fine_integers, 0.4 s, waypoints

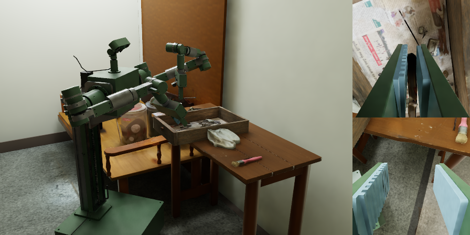R 454 -200 236, 29 57 -77, 89 -45 0, 39. L 297 240 219, 1 0 -100, -49 87 0, 8. Camera 944 -1614 804, -32 88 -34, 94 34 0
45393,-20022,23568,-22610,-13952,-8255,3856,29711,24014,21883,-7857,30358,26,781

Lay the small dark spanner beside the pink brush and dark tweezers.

45403,-20009,23558,-22609,-13953,-8256,3792,36750,13859,20357,-9703,31158,-1836,0
